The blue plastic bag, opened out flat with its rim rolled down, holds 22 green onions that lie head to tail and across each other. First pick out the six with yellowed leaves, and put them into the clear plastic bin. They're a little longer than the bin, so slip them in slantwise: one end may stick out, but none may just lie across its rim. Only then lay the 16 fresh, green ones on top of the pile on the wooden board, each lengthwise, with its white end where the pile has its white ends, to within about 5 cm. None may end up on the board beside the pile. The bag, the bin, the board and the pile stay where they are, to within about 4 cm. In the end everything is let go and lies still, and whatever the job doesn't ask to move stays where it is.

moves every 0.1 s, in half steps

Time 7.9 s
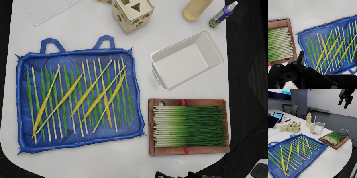C577 R537613217474596505404473511089e551555094

R494508505500502500460
R488514514500502497460
R471516533499508496460
R454516554497512491460
R428528581496518487462
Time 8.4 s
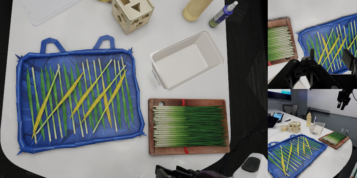C577 R534615221477597505404476514049e550553098

R410536603496522484473
R400562616493524484483
R397586621492524486494
R404614617491524487500
R413634609491522487500
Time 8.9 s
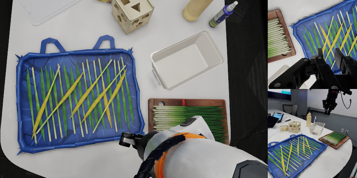C577 R517628239488599505404487526027e545544117

R428648595490520490500
R441658586492518488500
R451662579493516490500
R457666574495516491500
R455668569496514493500
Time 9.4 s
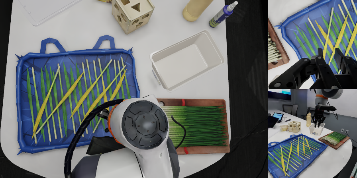C577 R507658251495600502407495535027e542541147

R454670568496514493500
R454672565496514493500
R453672564495514494500
R461658553496510498500
R468644541497508500500
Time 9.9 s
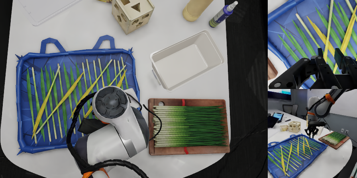C577 R500688260500600499409500541027e541549176

R481608529500506500500
R489578521
R495540515
R498516513
R500500511
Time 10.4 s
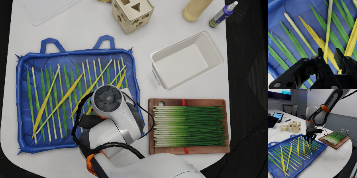C577 R498701262499600498409500542027e541556188

R501496510
R501496507
R504498504
R503498503
hold
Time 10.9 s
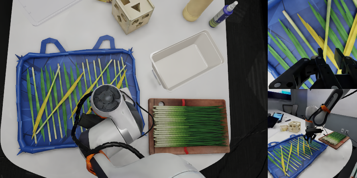C577 R498701263500600499410500543027e540556188

hold
hold
hold
R500504500
R499508501
R497510503
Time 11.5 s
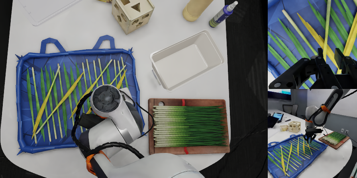C577 R498701263500600500410500543027e540556188

R497516503
R496522504
R496524504
R494528503
R494528503
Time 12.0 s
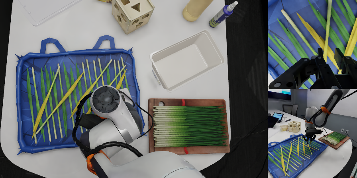C577 R498703263500600500410500543027e540557189

R496526504
R496526504
R496528504
R496526504
R496528504
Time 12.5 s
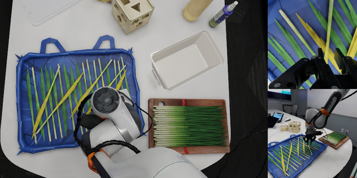C577 R498706263500600500410500543027e539558192

R496528504
R496526504
R496526504
R496526504
R496524504
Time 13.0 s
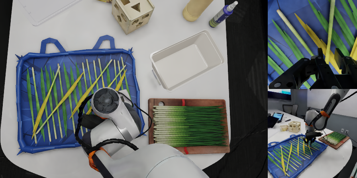C577 R498710263500600500410500543027e539560193

R496524504
R496522501
R496520501
R496520501
R497520503
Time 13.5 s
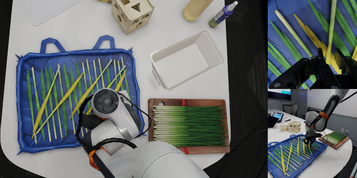C577 R498712263500600500410500543027e538561195

R497516503
R497514503
R497512503
R497510503
R497510503
R497508503
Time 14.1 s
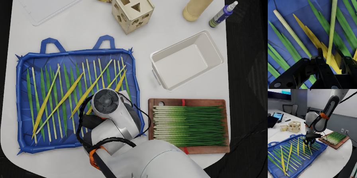C577 R498713263500600500410500543027e538562195

R497508503
R500500500
hold
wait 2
R500500500500500500473
R500500500500500500473
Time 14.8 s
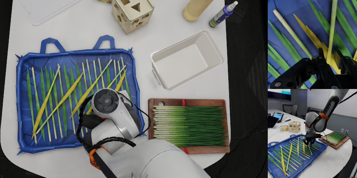C577 R498713263500600500410500543019e538562196

R500500500500500500476
R497502497500500500487
R500502494500500500493
R500502494500500500494
R500502494500500500494
R500502494
R500502494
R500502494
R500490494
R500480494
R502450496
R502420496
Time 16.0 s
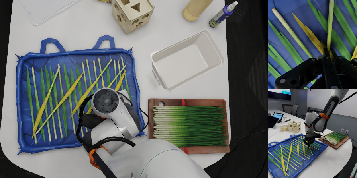C577 R498712264500600501410499543007e538561194

R506372497497502500494
R514332495
R535304505493508501494
R550294516493512504494
R575318536491524508494
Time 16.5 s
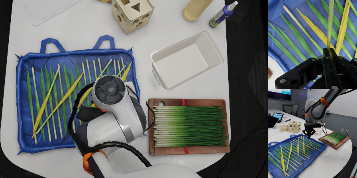C577 R501687268499600500414499550007e541552182

R593346555487532512494
R609398576484540518494
R620438593484546524494
R625472607484548526494
R622492616485546528494
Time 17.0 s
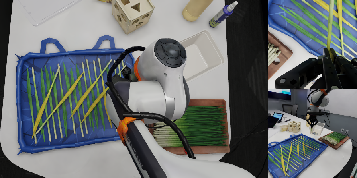C577 R524671283489599497433495574007e548550180

R618504623486538529494
R612506628488534531494
R603506625489526532494
R597504621492518532494
R586520606492510532494
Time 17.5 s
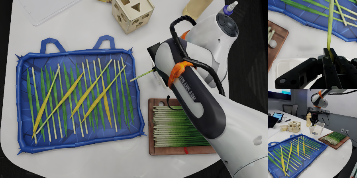C577 R548675303475597496454492588007e558562196

R576536596492506532494
R557544575492500529494
R540546561492498527494
R524538546495494524494
R516528537496494523494
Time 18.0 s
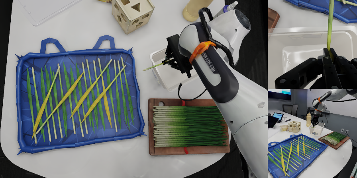C577 R560687314465593493459492591007e566578208

R512518530497494520494
R510510526498494518494
R509502522501494516494
R504500516501494513494
R498494510502494511494
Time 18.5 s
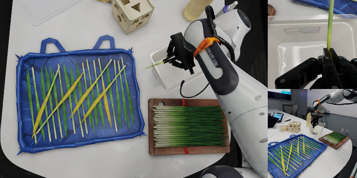C577 R563691316461591491459492591007e569585212

R496492507501494510494
R496490504501494510494
R496488504501494510494
R496488504501496510494
R497488503501496507494
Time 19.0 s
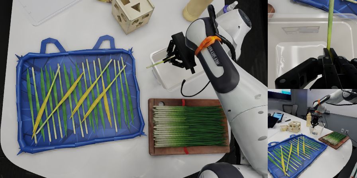C577 R562691317458590490458490590007e570587213

R497488500
R497488500
R496490498
R497494497
R497496497
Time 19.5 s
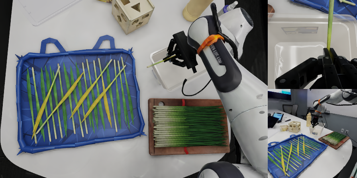C577 R562690318457590490457489589007e570588213

R499498496
R499498496
R500498494
R500498494
R500498494
R500500494
R500500494
R500500494
R500498494
R500498497
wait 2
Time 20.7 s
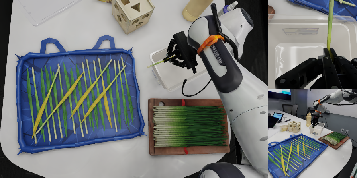C577 R562689317457590490457489589007e570587213

hold
hold
hold
hold
R501502501500502500520
R501502501500502500520
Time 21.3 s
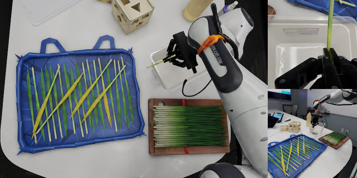C577 R562689317457590490457489589013e570586212

R496492498500502497520
R487482495502502496509
R471456486505500490500
R455432479508500485500
R434424471509494480500
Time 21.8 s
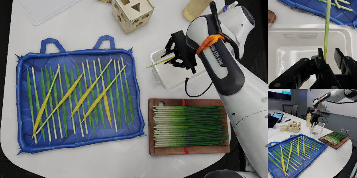C577 R558684316459591491456488589027e567581210

R419422461508488476500
R397434451509480472500
R382446444511472468500
R376462444511468468500
R374472445512468469500
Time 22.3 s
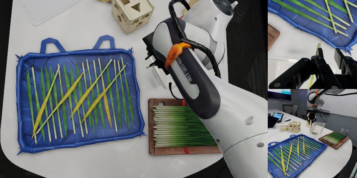C577 R537672307474596490441492580027e555566201

R384504450514470471500
R394532457514470474500
R398576458515470475500
R397608463516470476500
R402628468516474479500
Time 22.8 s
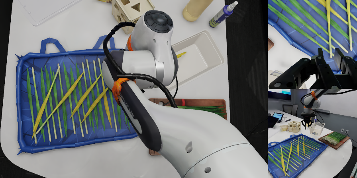C577 R515681297491599493425498566027e545562197

R406636476515476481500
R432636492513482485500
R457632507512488489500
R482608522509494495500
R498586530507498496500
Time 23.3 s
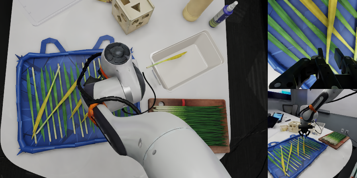C577 R503704290499600496418501558027e538568202

R503550533506500497500
R500526535506500497500
R495508535507500499500
R493502537507500499500
R492504535507500499500
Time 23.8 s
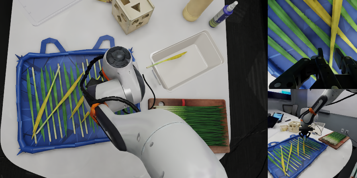C577 R504708291499600497419501558027e537570204

R493504534506500497500
R495506530
R495510521
R497510511
R498508504
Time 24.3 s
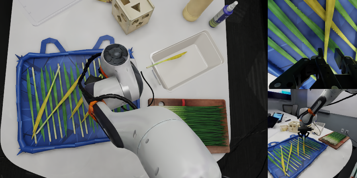C577 R504708294500600499419500558027e536572205

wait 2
R501496499
R501494499
R502496496
R502496496
R502496496
R502496496
R502496496
R502496496
R502496496
R502496496
R502496496
R502498496
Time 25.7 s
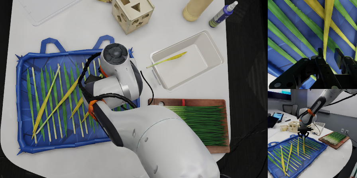C577 R503708295500600500419500558027e536573205

R502498493
R502500493
R502500493
R502500496
hold
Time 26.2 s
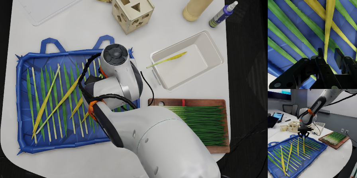C577 R504708294500600499419500558027e536572205

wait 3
R501506501
R501512501
R500514503
R499518501
R498524504
R497524506
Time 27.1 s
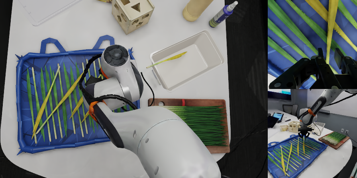C577 R504709293500600499419501558027e536572205

R498526507
R497526508
R497526508
R497526508
R495522510
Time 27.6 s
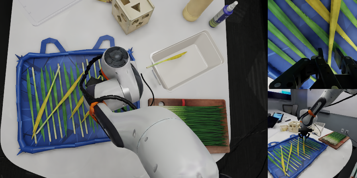C577 R504711293500600498419501558027e536573205

R497520511
R497516511
R497516511
R495516513
R495516513
R495514510
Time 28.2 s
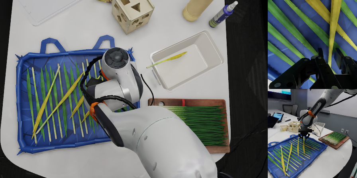C577 R504712293500600499419500558027e536574206

R495510510
R497506508
R497506508
R497506508500500500474
R497504508500500500474
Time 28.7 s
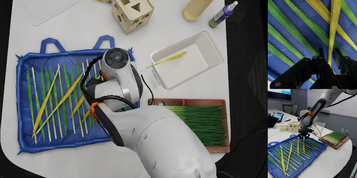C577 R505713293500600499419500558019e536574206

R497504508500500500477
R494506508501500501487
R491506508501500501493
R491506508501500501494
R491504508501500501494
R491504508
R491504508
R491504508
R491494508
R491482508
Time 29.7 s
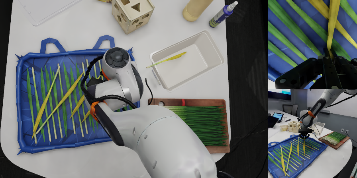C577 R505713293500600499419501559006e536574206

R494452508501496501494
R497424506501494501494
R510390502501468499494
R526364495500444494494
R541358489499418493494
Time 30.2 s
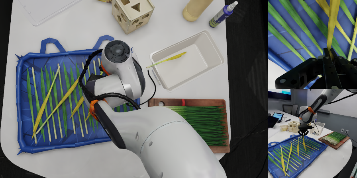C577 R505701299501600503411499545006e537570203

R553364486500404492494
R560378482502394493494
R563392477502390493494
R563404474502388493494
R562408472503388494494
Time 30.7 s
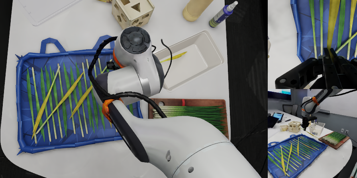C577 R515682303500600510401502483006e545561196

R559414472504386496494
R556418472503386497494
R553426472503386500494
R552434473503386503494
R550448475504386504494
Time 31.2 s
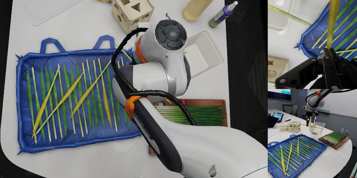C577 R526670305494599514436506424006e552556190

R549460476503386506494
R550476480503386509494
R551484485501386510494
R562494496501386516494
R573504511501388521494
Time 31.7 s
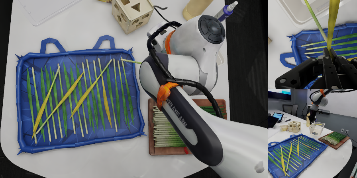C577 R539668304484598508499508400006e561557190

R581516522501404527494
R587524531499418531494
R578540537498440532494
R569552539496456534494
R547554538495472532494
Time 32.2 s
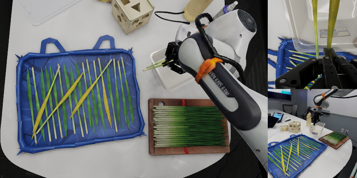C577 R558677308471596497538509408006e575569198

R533552535493480528494
R520542530495486524494
R515532525495490521494
R513522520497492517494
R514514517497492514494
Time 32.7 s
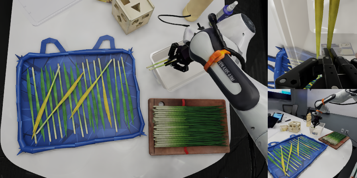C577 R564689313461592493541510409006e581583206

R508502512497492511494
R503490506500492508494
R496482501500494506494
R493478498500492506494
R493476496498492504494
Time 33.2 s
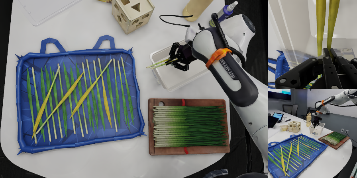C577 R566691314459591492541510409006e583588208

R492476494498492504494
R493480496498494504494
R494486497
R497492497
R500496497
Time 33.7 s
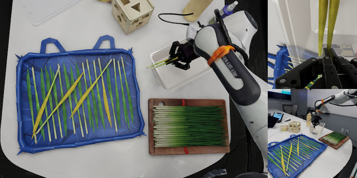C577 R565689314458590490543511411006e582588208

hold
hold
hold
hold
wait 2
R499500499501500499521
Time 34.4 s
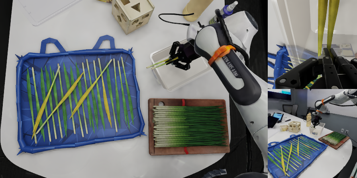C577 R565689314458590490543511410007e582587208

R499500499501500499521
R493490496501500499520
R488482493503500497509
R471458483506500492500
R456436476507500488500
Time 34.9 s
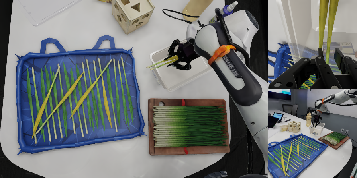C577 R563686314458590491544511411027e581585207

R420416468509492480500
R391406460509488475500
R358420457511480471500
R340442455511472468500
R335478455512468466500
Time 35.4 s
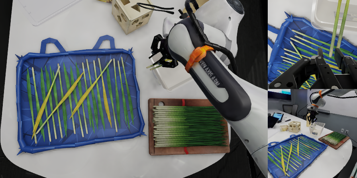C577 R540671309470595490558510419027e569571202

R333508459514466465500
R340542464517466468500
R344564468517468471500
R354586473516470474500
R361600480518472475500
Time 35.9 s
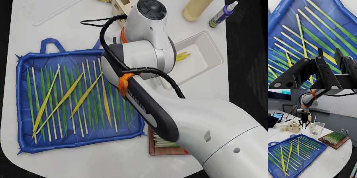C577 R508678301490599491576502436027e554568203

R373618490519474479500
R378632496518476484500
R409634503515484489500
R436632508513490493500
R466606516510496499500
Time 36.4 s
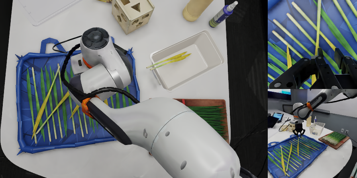C577 R490700296501600496585497448027e543576209

R482582522508500500500
R486546526508502503500
R486522526508504503500
R482508525508504503500
R481504521507502502500
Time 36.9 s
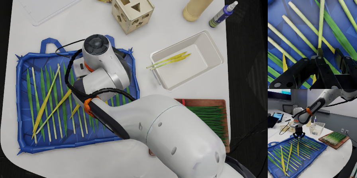C577 R491708297501600497585498448027e543580212

R481504518507502502500
R481506515507502502500
R481508512506502500500
R486508508
R489506505
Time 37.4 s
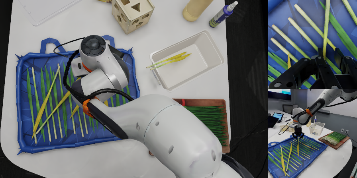C577 R489708299501600500585499447027e542581212

R494502503
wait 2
R501496499
R503498497
R503498497
R503498497
R503498497
R503498497
R503500497
R502500496
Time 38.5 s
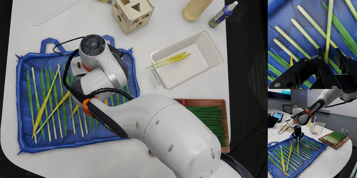C577 R488708300501600500585500447027e542582212

R502500496
R502500496
R502500496
R502500496
R502500496
R501506499
R500510500
R500512503
R500516503
R500518503
R500518506
